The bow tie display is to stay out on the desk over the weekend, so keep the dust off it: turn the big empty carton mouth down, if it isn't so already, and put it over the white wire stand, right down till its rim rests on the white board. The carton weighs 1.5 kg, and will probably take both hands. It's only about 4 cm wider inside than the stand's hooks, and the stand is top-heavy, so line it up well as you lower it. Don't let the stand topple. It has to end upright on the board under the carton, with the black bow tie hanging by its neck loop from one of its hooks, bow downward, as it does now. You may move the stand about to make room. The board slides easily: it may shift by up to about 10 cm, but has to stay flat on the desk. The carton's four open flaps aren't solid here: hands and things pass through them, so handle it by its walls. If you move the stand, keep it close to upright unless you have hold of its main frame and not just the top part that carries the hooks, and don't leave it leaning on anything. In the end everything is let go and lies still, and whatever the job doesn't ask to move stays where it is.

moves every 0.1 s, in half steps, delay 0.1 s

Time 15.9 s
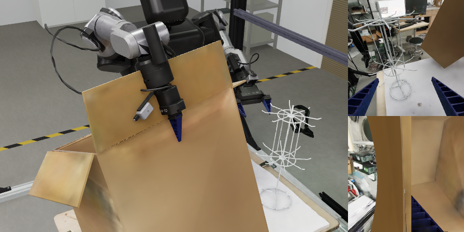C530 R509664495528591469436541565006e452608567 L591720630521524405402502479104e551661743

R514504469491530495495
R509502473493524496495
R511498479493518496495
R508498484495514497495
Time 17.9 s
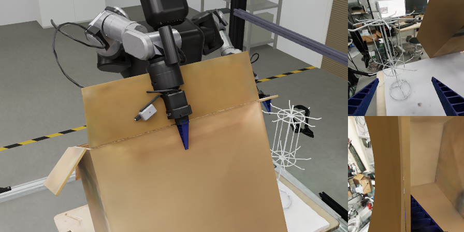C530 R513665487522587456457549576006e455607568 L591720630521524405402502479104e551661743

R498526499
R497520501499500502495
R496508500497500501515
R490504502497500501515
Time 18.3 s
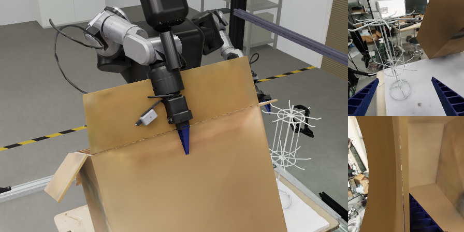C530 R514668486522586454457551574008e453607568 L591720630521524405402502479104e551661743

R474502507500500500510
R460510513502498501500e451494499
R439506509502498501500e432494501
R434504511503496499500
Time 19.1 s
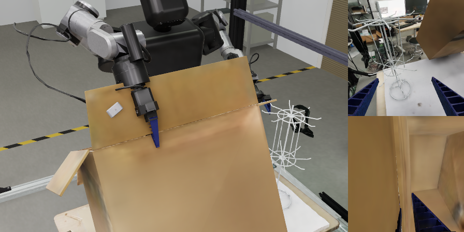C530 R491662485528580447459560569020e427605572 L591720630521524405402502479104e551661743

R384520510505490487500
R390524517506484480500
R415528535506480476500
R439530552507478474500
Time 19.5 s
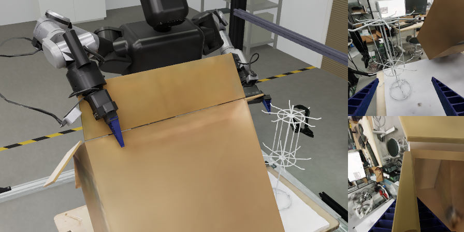C530 R468662486544575450460566564020e405616577 L591720630521524405402502479104e551661743

R454536580503480477500
R454540593497484480500
R463544607490488484500
R464542605485494490500
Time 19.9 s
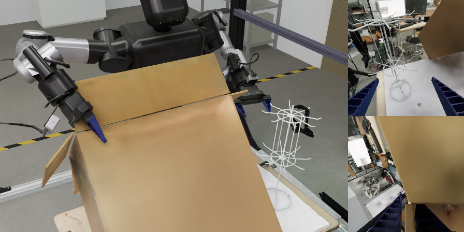C530 R456668500561564453466575557020e386636589 L591720630521524405402502479104e551661743

R465548608484494492500
R464552605484494492500
R463558602484496492500
R462562600484498492500
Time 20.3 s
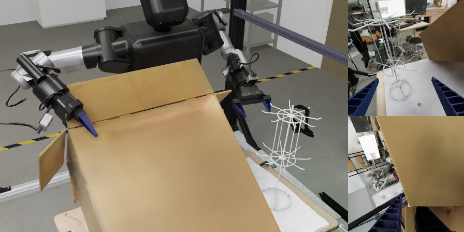C530 R446676519566551446472585545020e378661613 L591720630521524405402502479104e551661743

R464566596484498492500
R466566593484496492500
R469570590483496489500
R470572588483498489500
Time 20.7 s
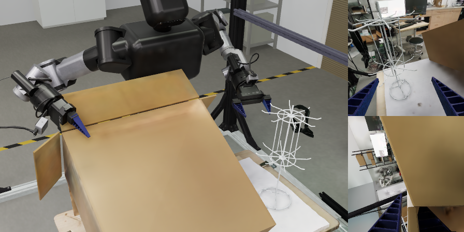C530 R436689536569538439477592531021e385681638 L591720630521524405402502479104e551661743

R472576585485498490500
R472576580485498490500
R474578577484498487500
R476580573482498486500
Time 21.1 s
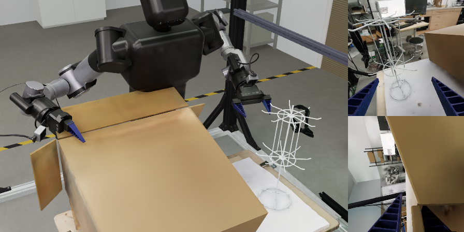C530 R428706552571524434484597518021e401693654 L591720630521524405402502479104e551661743

R479580566484498487500
R481580562484496487500e516510504
R487572552486496488500e497502494
R490568545491496491500
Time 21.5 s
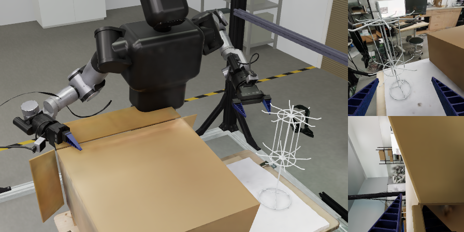C530 R421723564571510431491599504021e409699656 L591720630521524405402502479104e551661743

R497550532493496492500
R501536523493496492500
R502522517494494495507e479492485
R502516514496496498507e474484493
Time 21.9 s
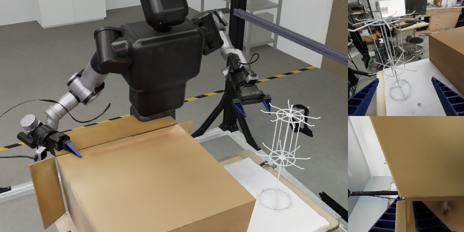C530 R419734569572502430496600498022e408701652 L591720630521524405402502479104e551661743

R503510515500496500505
R507500513
R506496510
R506496510
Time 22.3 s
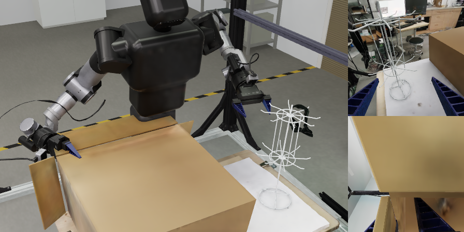C530 R418736570572501430496600497028e405699651 L591720630521524405402502479104e551661743

R507496508
R507496508
R505496507
R503498504
hold
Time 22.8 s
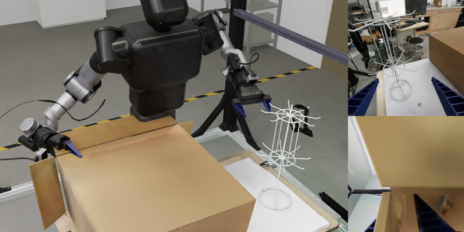C530 R419736571573501431496600497028e405699651 L591720630521524405402502479104e551661743

hold
hold
R490500511508500502512 L493504501501502503500
R480502521515500501512 L483508502500504504500
R465500534523500503516 L472512501500506509500
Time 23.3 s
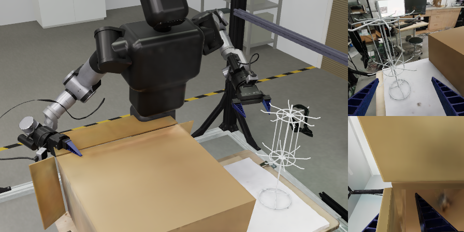C530 R418736573573503432496600501036e404697652 L590720630520524405402501480104e551661743

R456498538528498503511e459446522 L466516500499506511500
R448490540538498504506e449430521 L458518499498508512500
R444486543547496504500 L452522493499510515500
R447474529547496504522 L449520485500512518500
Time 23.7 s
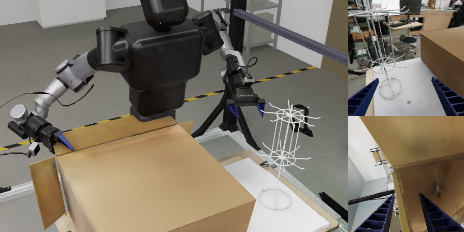C530 R410735579574518435495598522049e397688656 L584723630514525404401494484104e553660743

R454468515548496502522 L448520482498514517500
R464464500548496502536 L451518477499514515500
R471462487548496502526 L453520473499512515500
R480460474548496502521 L454516467499514515500
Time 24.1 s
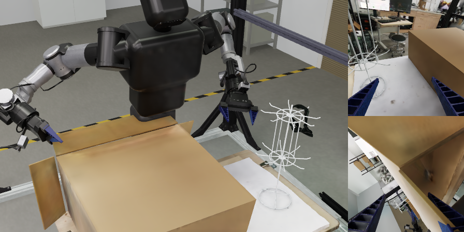C530 R401729583575541449493583556082e387673654 L574727626502525403402482493104e559662741

R485462463548496502509 L458518465500514513500
R496468451546498502500 L459514461501514512500
R500472444546500502500 L460514459503514513500
R506484436546500503500e476452393 L464510457501514512500
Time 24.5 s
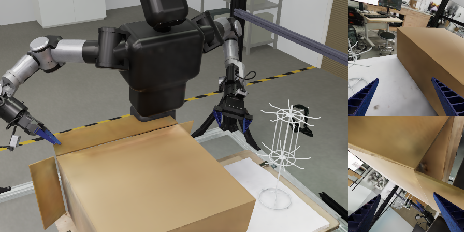C530 R398720574576558471491553584102e378658639 L563731618489525404404471504104e568669736

R513492426546500503500e485464380 L465510455501514512500
R521506421545504505500 L467508456503514511500
R527512417542506506500 L468506454503514508500
R532516420538508509500 L468506452503514506500
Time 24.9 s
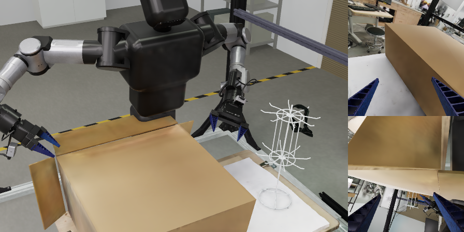C530 R402719559574567492492521597102e376651615 L556733609477525406408463513104e578674728

R536518422536510509500 L470506453505512507500
R539518425532512512500 L470504453505512507500
R541516429530512516500 L470504453507512508500
R544516437528512516500 L473504452507512508500
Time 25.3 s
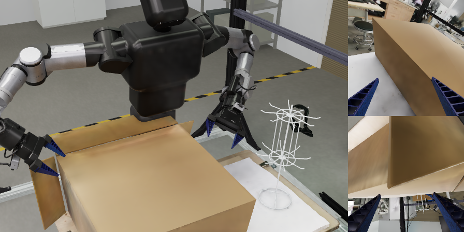C530 R409723544568573506500493600102e381652595 L550734599467527409412457519104e587679718

R546514441525512517500 L472504454507512508500
R550516443525514517500 L472508454510512507500
R554516444522514518500 L471508456510510507500
R553518451520514517500 L472508458510508507500
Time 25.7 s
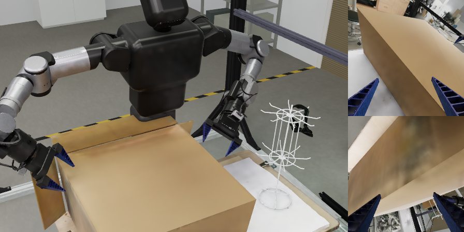C530 R417727533559579514511475596102e388655583 L544735590459529414416451523104e595681706

R551514454519512516500 L473510461510508507500
R543512461515510515500 L475510465509508505500
R538508466510510512500 L480510469507506504500
R527508478507508508500 L482508477505504503500
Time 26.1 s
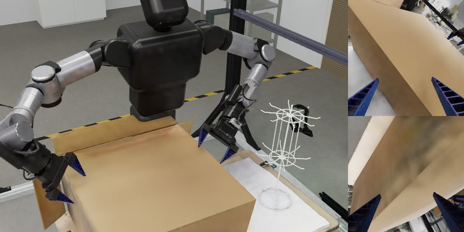C530 R427731524549585521526463589102e398660572 L538737582452534419420445524104e600682692

R521504486506504505500 L489508483
R511502492 L494504490
R505498494 L499502497
hold
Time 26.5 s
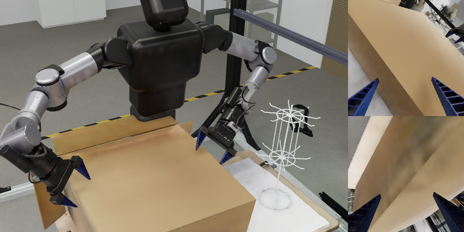C530 R430732521546586523530460587102e402661569 L536738579451534420421444524104e601683687

hold
hold
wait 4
R503506499 L497506496502502501500
R507510499 L495510493
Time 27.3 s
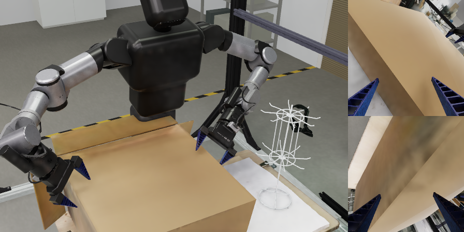C530 R430732521546586523530460587102e403661568 L536738579451535420421443524104e601683686

R510512498 L494510490
R510510498 L489508490
R510510498 L491508491
R509510500497500501500 L491508491
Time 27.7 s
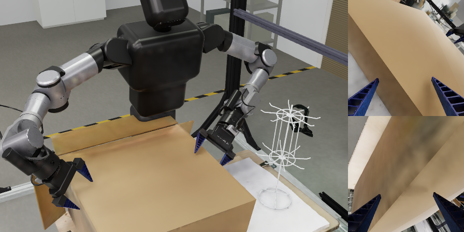C530 R432734521546586523530460587102e403662568 L535740577450535421422443524104e600685684

R509510500e493498505 L493508492
R508508502 L491506491
R506508501 L491508491
R509508500 L491508491
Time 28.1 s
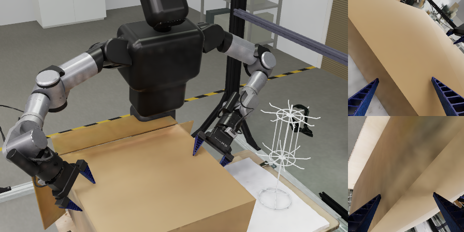C530 R434736521546586522530462587102e402662569 L533742575450535421422443524104e599687682

R512510502 L493508492
R516510504 L488508492
R521512507 L483510494e492512489
R522510509 L474510489e488520485
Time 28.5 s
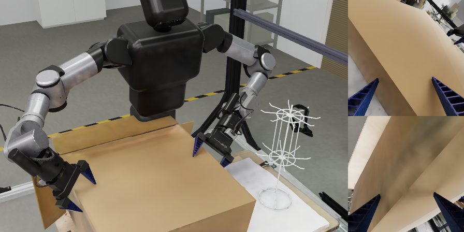C530 R434736521545587522531462587104e402662569 L533742574450535420422443524104e599687681

R533518515 L469510486e486524484
R500500500500500500500 L500500500500500500500
R500500500 L500500500
L507494504
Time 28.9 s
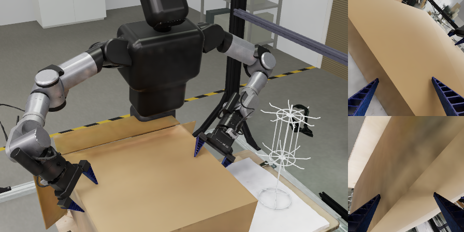C530 R435736520545587521531463587104e401662570 L535742574451535420421443523104e599687682

L505494503
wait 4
L498500499
R502500501 L493502496
R505500503 L489500494
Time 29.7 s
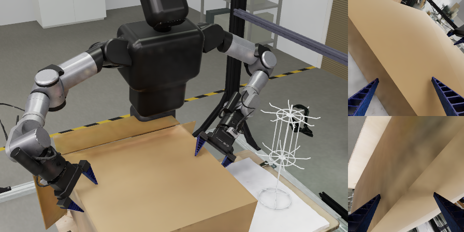C530 R436736520545587521532463587104e401661570 L535741574451535420421443523104e600686682

R509500505 L488500494
R511498506 L486496493
R512498506 L483492494
R514498507 L482488495
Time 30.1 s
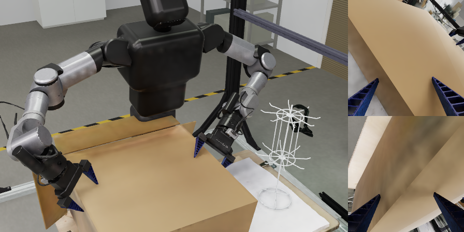C530 R436736521544588520533464587104e400661571 L535742573452537420420444522104e599687681

R516498508 L482486495
R518496509 L480484494
R520496510 L479482493
R518498509 L478482495
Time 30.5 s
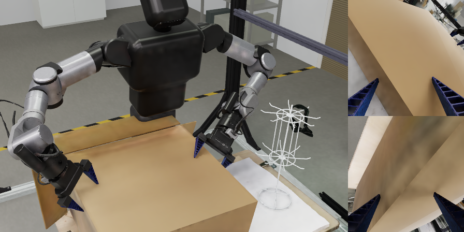C530 R436736521543588519534464587104e399660571 L535742573453537420420444521104e599687681

R520498510503496495500 L478482495
R522498509503496495500 L476482494496502503500
R523498512503496495500 L474482493495502504500
R523498512503496495500 L475482496494504503500
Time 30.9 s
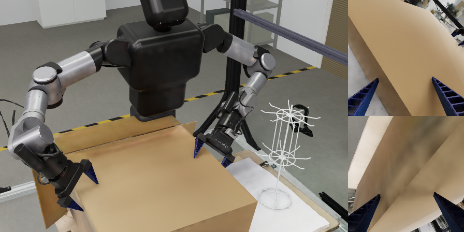C530 R436736521543588519534465587104e399660571 L535742572454538420419444520104e599688681

R524498510501496494500 L475482496494504503500
R524498510501496494500 L475482496495504504500
R524498510503496495500 L475482496495506504500
R524498510503496495500 L475482496495506504500
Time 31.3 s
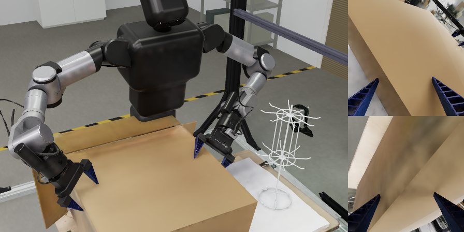C530 R436736521543588519534465587104e398660572 L535742572454538420419444520104e598688681

R524498510503496495500 L474482498495504504500
R523498512503496495500 L474482498494504503500
R523498512503496495500 L474482498495504504500
R524498510503496495500 L474482498495506504500
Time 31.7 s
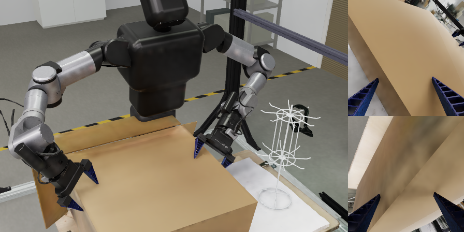C530 R436736521543589519535465587104e398660572 L535742572454538420419445520104e598688681

R524498510501496494500 L474482498495506504500
R524498510502496492500 L476482499495504504500
R524498510504494493500 L474482498494504503500
R524498510503494495500 L474482498495504504500
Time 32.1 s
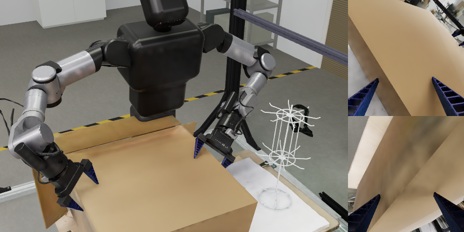C530 R436736521543588518535465587104e398659572 L535742572454538420419445520104e598688681

R524498510503496495500 L476482499495506504500
R524498510503496495500 L476482499495506504500
R524498510503496495500 L474482498495504504500
R524498510503496495500 L474482498495504504500
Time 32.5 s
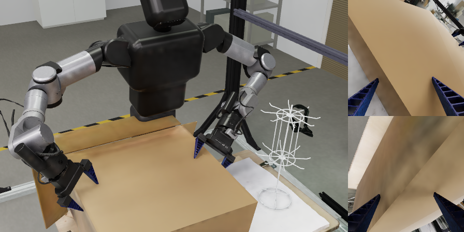C530 R436736521543588519535465587104e398660572 L535742572454538420419445520104e599688681

R523498512501496494500 L476482499495504504500
R523498512501496494500 L476482499495504504500
R524498510504496493500 L474482498495504504500
R524498510503496495500 L474482498494504503500
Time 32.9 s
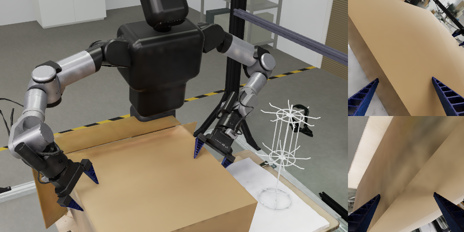C530 R436736521543588518535465587104e398659572 L535742572454538420419445520104e598688681

R523498512503496495500 L476482499494504503500
R523498512503494495500 L476482499495506504500
R524498510504494493500 L474482498495506504500
R524498510504496493500 L474482498495504504500
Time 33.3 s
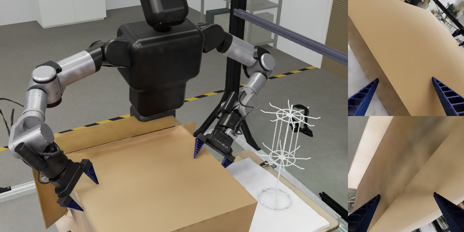C530 R436736521543589518535465587104e398659572 L535742572454538420419445520104e598688681

R524498510503496495500 L476482499495504504500
R523498512503496495500 L476482499495504504500
R523498512503496495500 L476484499495504504500
R523498512501496494500 L476484499495504504500
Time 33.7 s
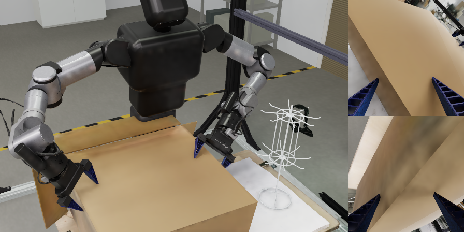C530 R436736521543589519535465587104e398660572 L535742572454538420419445520104e598688681

R523498512501496494500 L474482498495506504500
R524498510503496495500 L474482498495506504500
R524498510503496495500 L474482498494504503500
R524498510504494493500 L474482498493504505500
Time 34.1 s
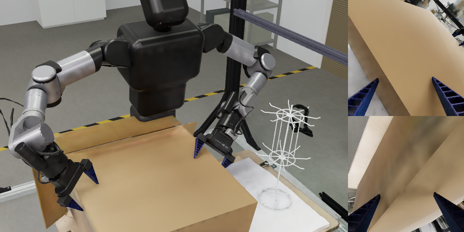C530 R436736521543589518535465587104e398659572 L535742572454538420419445520104e598688681

R524498510504494493500 L474482498495504504500
R524498510503496495500 L475482501495506504500
R524498510503496495500 L475482501495506504500
R523498512503496495500 L476484499495504504500
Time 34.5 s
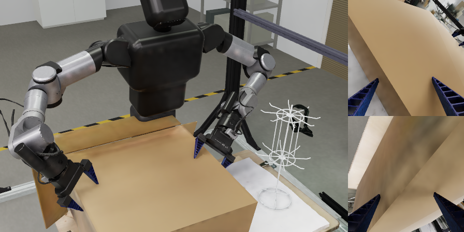C530 R436736521543589519535465587104e398660572 L535742572454538420419445520104e598688681

R523498512503496495500 L474484498495504504500
R523498512502496492500 L474482498495504504500
R523498512502496492500 L474482498495504504500
R523498512503494495500 L474482498495504504500
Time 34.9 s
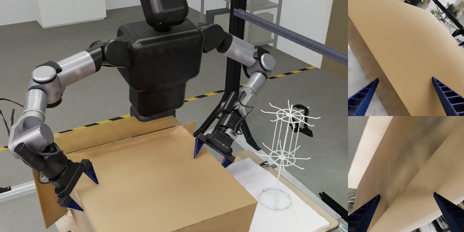C530 R436736521543588518535465587104e398659572 L535742572454538420419445520104e598688681

R523498512503494495500 L476482499495504504500
R523498512503496495500 L476482499495506504500
R523498512503496495500 L474482498495506504500
R524498510503496495500 L474482498495504504500
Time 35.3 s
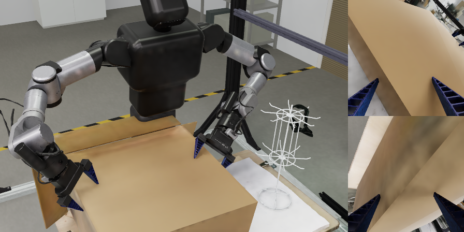C530 R436736521543588518535465587104e398659572 L535742572454538420419445520104e598688681

R524498510503496495500 L474482498495504504500
R524498510503494495500 L474482498495504504500
R523498512503494495500 L474482498495504504500
R523498512504496493500 L476482499495504504500
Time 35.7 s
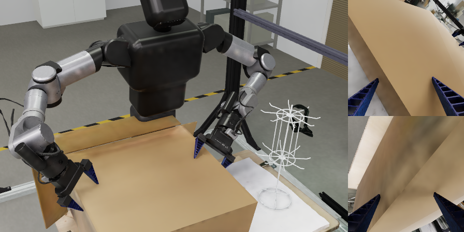C530 R436736521543589518535465587104e398659572 L535742572454538420419445520104e598688681

R523498512502496492500 L476482499495504504500
R526494511502494492500 L471476499493506505500
R529490513504494493500 L468468497492506507500
R535480511505494491500 L463454494491508509500
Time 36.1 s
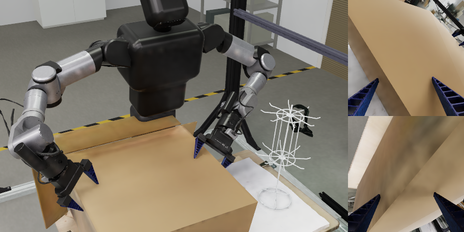C530 R436736521543588518535465587104e398659572 L535742572454538420419445520104e598688681

R539470507503494490500 L457438491488508510500
R548450491501490489500 L458416481486506509500
R556432479497486487500 L462398474483504507500
R567418467491484482500 L468386470477502501500
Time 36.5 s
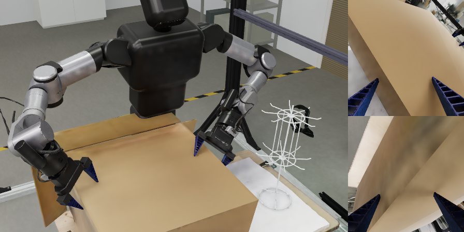C530 R437731518542589519534465588104e400658570 L535738571455538419419445519104e599687681

R568412463486482479500 L469378473474502498500
R568410463479482476500 L467378476471502492500
R567410467474482471500 L468380479464504486500
R566416473471482469500 L468392483463504485500
